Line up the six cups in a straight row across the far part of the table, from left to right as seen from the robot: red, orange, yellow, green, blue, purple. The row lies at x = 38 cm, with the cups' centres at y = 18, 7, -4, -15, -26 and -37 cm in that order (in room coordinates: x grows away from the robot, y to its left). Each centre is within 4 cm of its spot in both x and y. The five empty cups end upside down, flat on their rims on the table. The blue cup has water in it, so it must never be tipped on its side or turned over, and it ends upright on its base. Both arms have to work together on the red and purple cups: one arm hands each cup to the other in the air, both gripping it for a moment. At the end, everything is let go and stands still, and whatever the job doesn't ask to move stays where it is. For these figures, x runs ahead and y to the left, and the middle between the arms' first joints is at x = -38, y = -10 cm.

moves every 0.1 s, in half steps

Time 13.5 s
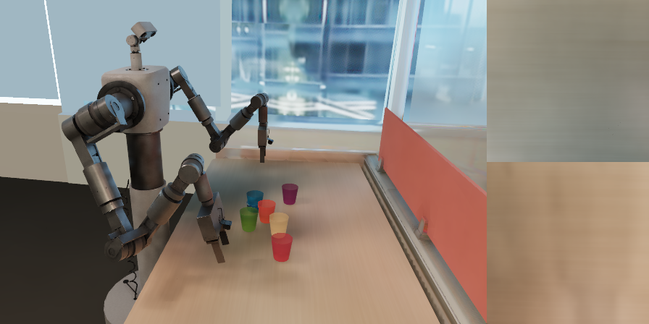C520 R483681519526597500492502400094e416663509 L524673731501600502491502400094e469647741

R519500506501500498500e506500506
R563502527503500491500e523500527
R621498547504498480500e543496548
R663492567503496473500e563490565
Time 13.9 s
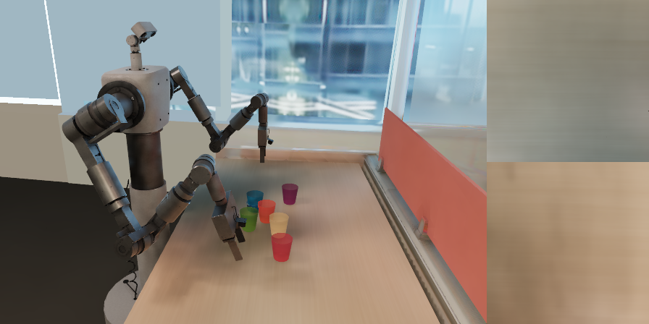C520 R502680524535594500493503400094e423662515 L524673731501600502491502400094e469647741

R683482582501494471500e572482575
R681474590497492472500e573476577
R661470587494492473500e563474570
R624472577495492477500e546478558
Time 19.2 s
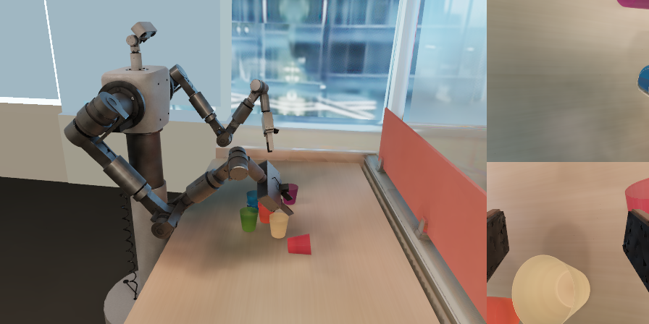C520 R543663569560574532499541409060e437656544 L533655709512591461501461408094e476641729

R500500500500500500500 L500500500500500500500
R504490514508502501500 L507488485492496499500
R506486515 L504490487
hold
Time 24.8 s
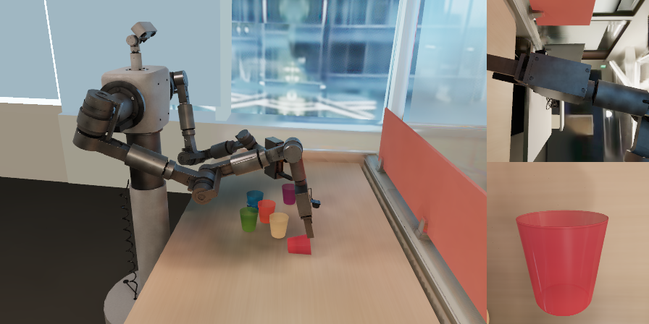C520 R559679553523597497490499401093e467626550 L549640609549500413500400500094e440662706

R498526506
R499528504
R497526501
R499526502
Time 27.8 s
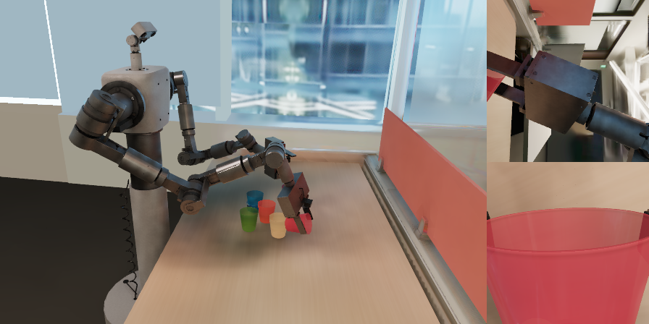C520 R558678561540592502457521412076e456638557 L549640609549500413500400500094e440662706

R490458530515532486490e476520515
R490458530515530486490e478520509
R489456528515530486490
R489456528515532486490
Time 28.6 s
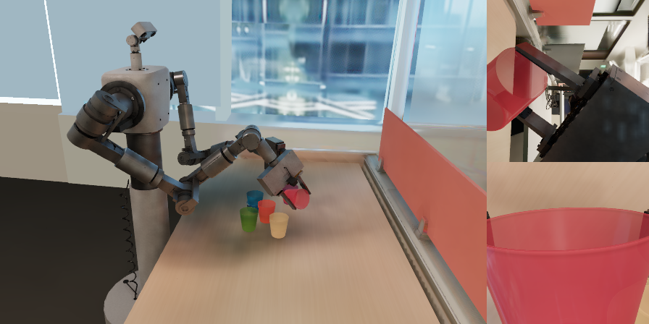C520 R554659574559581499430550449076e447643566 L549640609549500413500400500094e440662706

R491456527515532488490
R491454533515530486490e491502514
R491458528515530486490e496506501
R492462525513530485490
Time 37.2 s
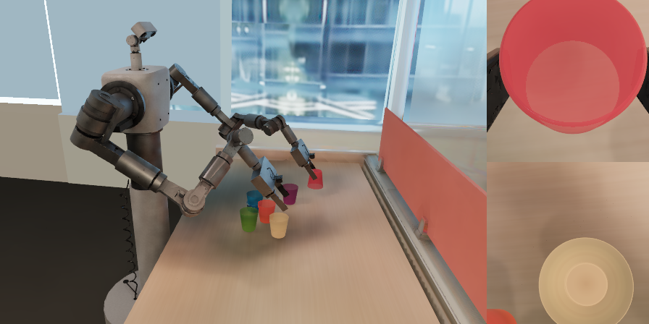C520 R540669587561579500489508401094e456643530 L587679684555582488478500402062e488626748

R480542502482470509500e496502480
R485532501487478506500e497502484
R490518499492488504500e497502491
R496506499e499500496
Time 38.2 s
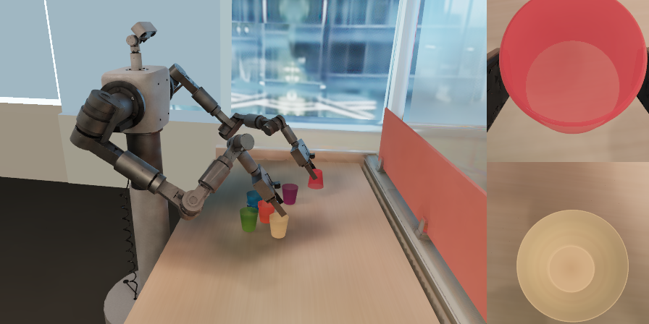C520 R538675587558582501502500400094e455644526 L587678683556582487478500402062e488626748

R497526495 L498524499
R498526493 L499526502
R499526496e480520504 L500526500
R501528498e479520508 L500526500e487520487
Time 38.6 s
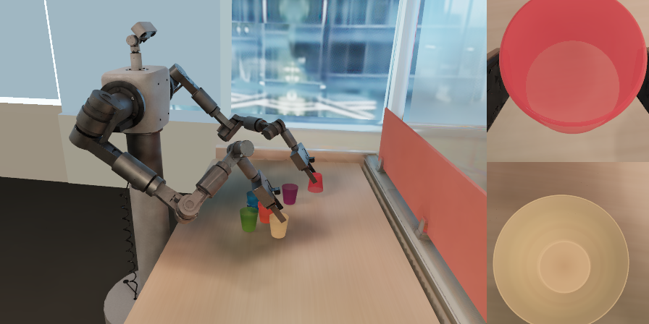C520 R537681585557582501502499400094e452647525 L587684684556582487478500402062e486628748

R497528501 L500528500e487522487
R497528501 L498528499
R500526500 L498522499
R500524500 L500518500
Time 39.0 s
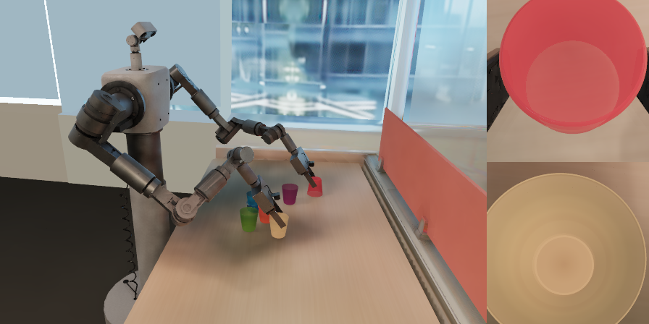C520 R537687585557582501502500400094e449649526 L587689683556582487478500402062e485631746

R500516500 L500510500
R500510500 L500504500
R500504500500500500466 L500504500500500500517
R500500500500500500466 L500502500499500502517
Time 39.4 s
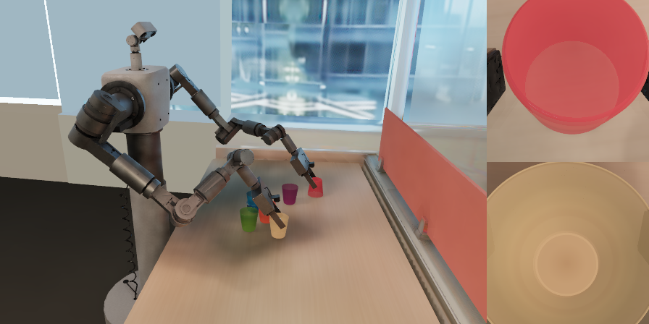C520 R537688585557582501502500400076e448650526 L587690684556582487478500402074e484632746

R500500500500500500483 L499502502499500502508
R500500500500500500484
R500500500500500500484
hold
R500490500 L500488500
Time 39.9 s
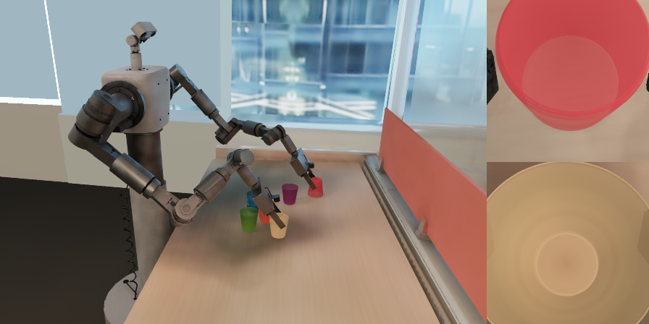C520 R537688585557582501502500400076e448650526 L587691683555582487478499402078e484632746

R500478500 L500478500
R499460502 L499460497498500499500
R501446503504500499490 L499446497496498501500
R510446508515500499490 L496446488485498501500
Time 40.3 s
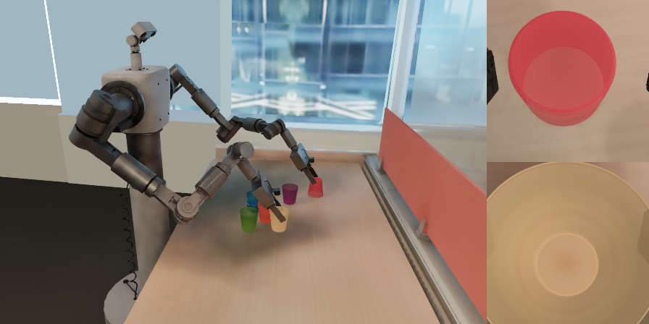C520 R537680586557582503502503400076e451648525 L586682682555582484478496403078e486630747

R513452513524502497490 L492450480476498503500
R518460516532502498490 L487460470468498506500
R525464521536502499490 L484464461464498507500
R526468523538502500490e484512499 L481466456462498506510
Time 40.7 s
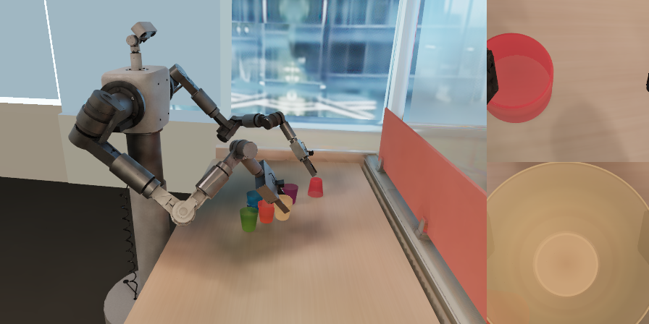C520 R542671591558578522501526404076e450648523 L584672675552578466480473406082e484631750

R528468528539502498490e482514503 L478466453462498506510
R528468528539502498490 L478466451464498507500
R529468527538502500490 L478466451464498507500
R529468527538504500490 L478466451462496506500
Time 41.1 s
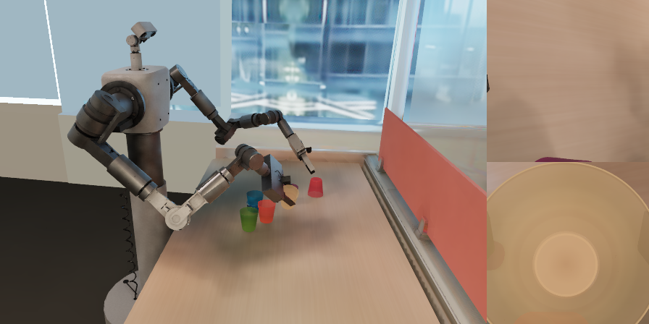C520 R547664596559570540500549413076e447650524 L580666667550570450483451415088e481634752

R528466528537504497490 L477466450462496506500
R528468528537502497490 L475466449462498506500
R528468528538502500490 L477464450462498506500
R529466527538502500490 L478466451462498506500
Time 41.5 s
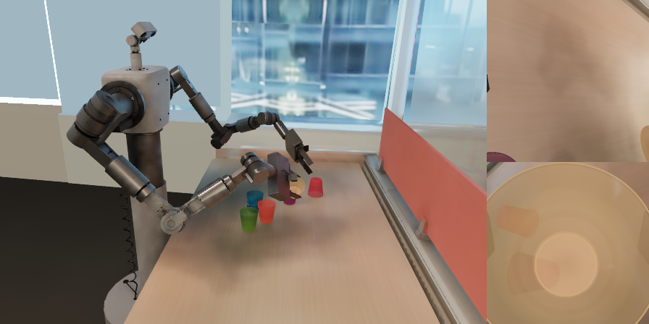C520 R555656602562554558499574432076e444652526 L575657655548554431489426434088e474642750

R528466528539502498490 L477466450462498506500
R528466528539502498490 L477466450462498506500
R528466528538502500490 L477464450462498506500
R528468528538502500490 L478466451462498506500
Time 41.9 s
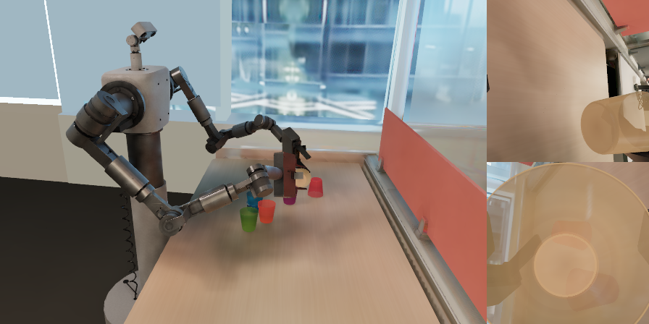C520 R560650607563538568499588452076e443654530 L571651645548537420493411454088e469648746

R527468528538502500490 L480466453464498507500
R524472523540502501490 L482472460464498507500
R521474520540502499490 L484474465462496506500
R516480516538504500490 L488480473462496506500
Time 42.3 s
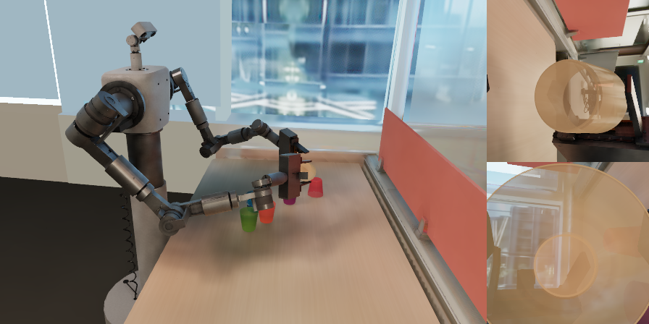C520 R566643612564514576500598482076e441655539 L566643636548513413497401483088e461654739

R512484515536504499490 L491484478464498507500
R507490511525502500490 L494490487475498506500
R504494508516500501490 L496494492484500503500
R501496503508500501490 L499498497493500502500
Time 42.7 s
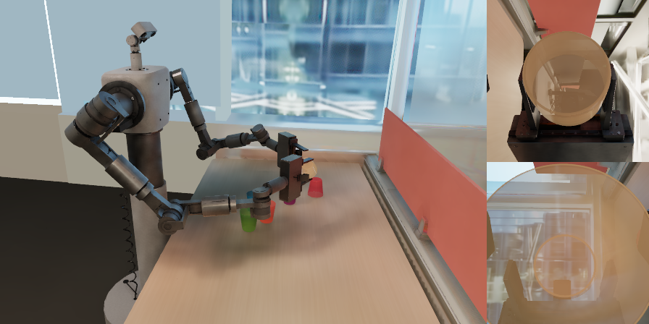C520 R567641614565501576500600498076e439656545 L565641633548501413500400499088e457657736

hold
hold
hold
hold
R502500507 L501500492
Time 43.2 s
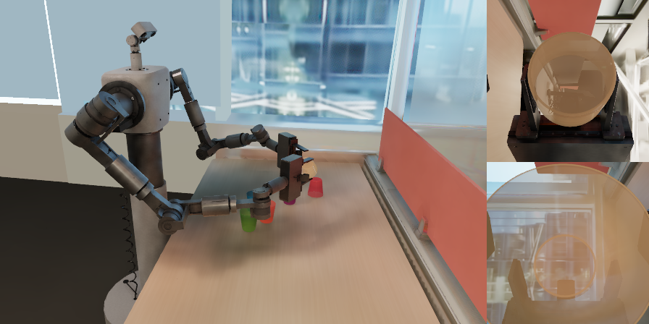C520 R567641614565501576500600499076e439655545 L565641633549501413501400500088e457657736

R501500515 L501502484
R501500522 L503502480
R501500522 L503500478
R501500517 L501500484
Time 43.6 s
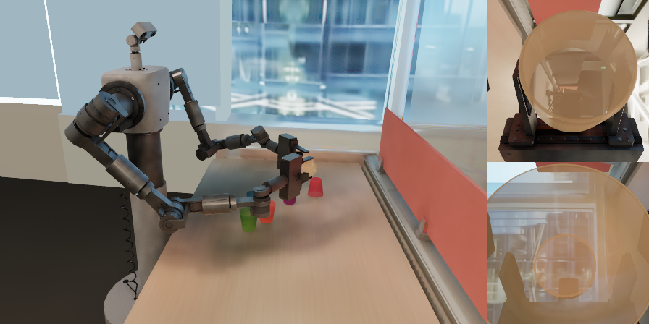C520 R568641618565500576500600500076e439655547 L565642629549501413501400500088e457657733

R501500511 L499498489
R501500504 L499500496500500500460
L501500498500500500460
L502500501500500500474
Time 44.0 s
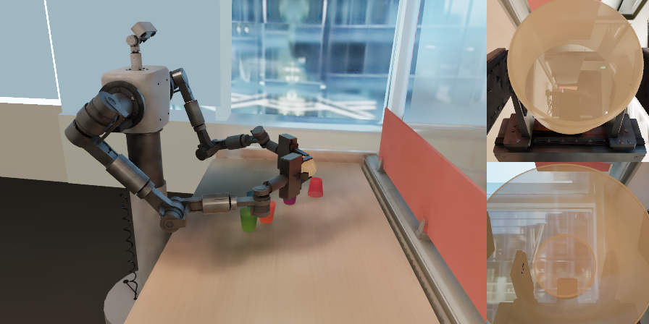C520 R568641619565501576500600499076e439655548 L565641628549500413501400500061e458657732

L500500500500500500484
L500500500500500500484
L500500500500500500484
R500500500500500500518
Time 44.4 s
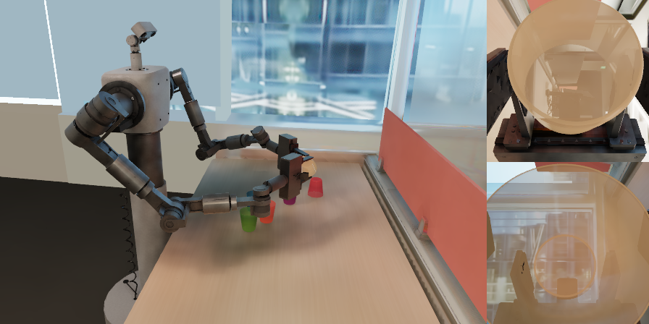C520 R568641619565501576500600499076e439655548 L566641628549500413501400500061e458657732

R500500500500500500518
R501500492500500500508 L501500509
R499500485 L501500517
R499500478 L501500522
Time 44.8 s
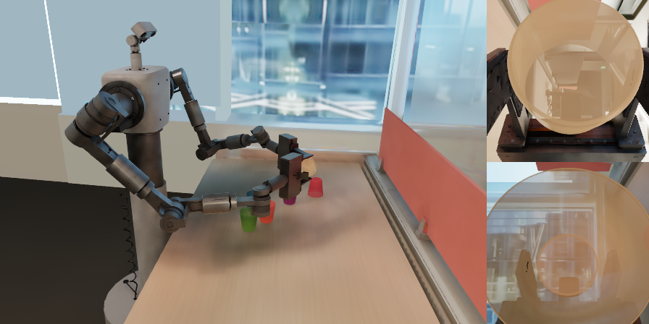C520 R568641618565500576500600499094e439655547 L566641630549500413501400500061e458657734

R498500474 L503500524
R498498474498500499500 L503496524
R497492476496500501500 L503490522504500499490
R499494485 L502494513
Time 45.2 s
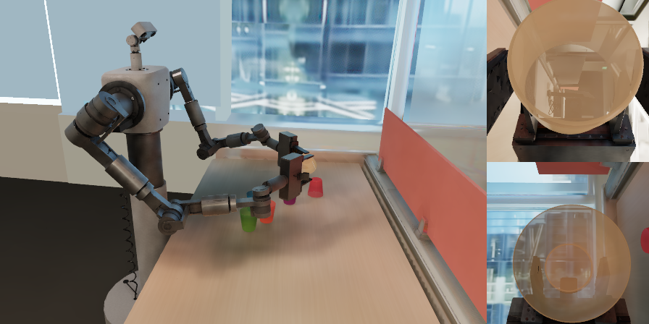C520 R567639613565501576500600499094e439655543 L566641635549502413502400499061e458656737

R499492485485500499500 L501492515513500498490
R498488480476500503500 L501486522524500497490
R501484473468500502500 L504484525532500494490
R499486472464500501500 L504484525535500495490
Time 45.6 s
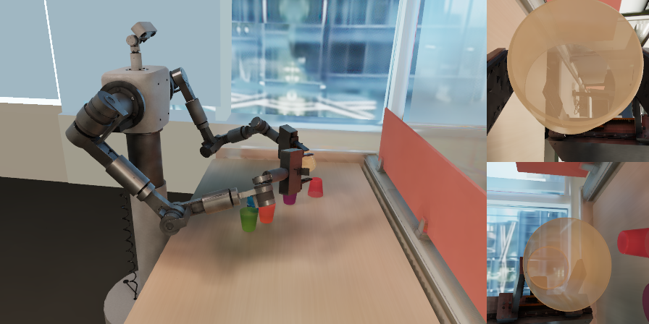C520 R567638610565514575498599484094e442654537 L567638638549514414500401484061e462654741

R501484473464500501500 L503484524537500496490
R500484475463500503500 L504482525536500493490
R501484477463500503500e544462462 L504484520534500494490
R501486479466500501500 L503486518533500496490
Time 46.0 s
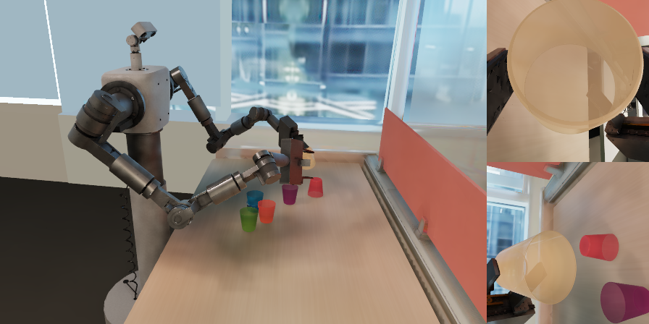C520 R566634605564536568496590456094e451646528 L567636643549537421497410456061e471646744

R501490485475500500500 L503490511524500497490
R501494492485500501500 L503492509516500497490
R499498496494500500500 L501496504507500498490
hold
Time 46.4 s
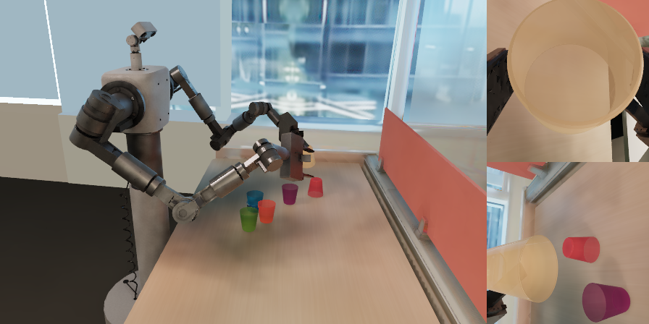C520 R566633603564543564495585447094e455643526 L567634645550544425496415448061e475642744

hold
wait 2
R492512510495498503500e503498505
R471548537482494509500e504498518
R442592565464490513500e505500535
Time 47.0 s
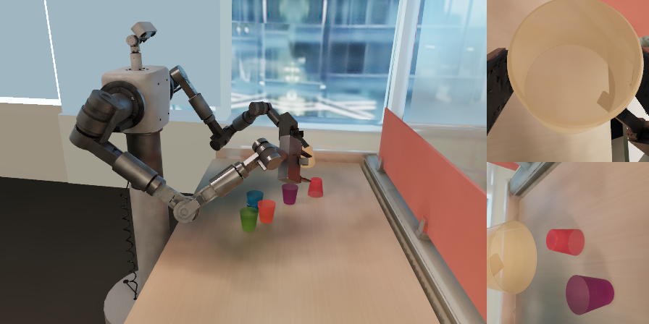C520 R562642607560552560493579439094e456643528 L567634645550544425496415448061e475642744

R417620580451486515500e506500552
R403630571440488516500e505498561
R399622549433492511500e505496567
R406600523430496506500e504494571
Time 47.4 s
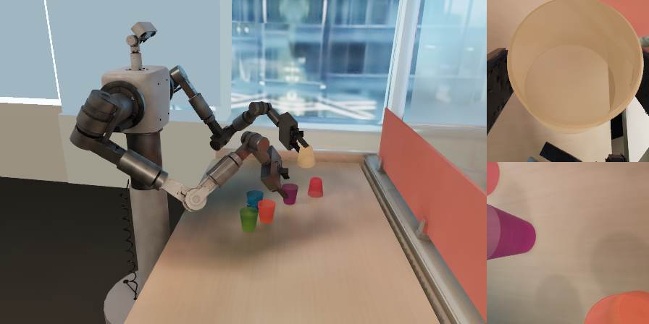C520 R542668618550580533491543410094e457642541 L567634645550544425496415448061e475642744

R417570502435502499500e501492568
R432536488442506491500e499492561
R449512483451508488500e497492552
R465496486466508489500e499492542
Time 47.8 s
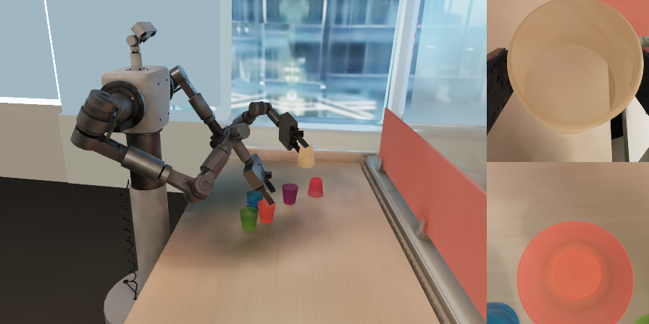C520 R530676616554584500488508401094e457641552 L567634645550544425496415448061e475642744

R479494493482506492500e498496525
R492496497493502496500e499498510
hold
hold
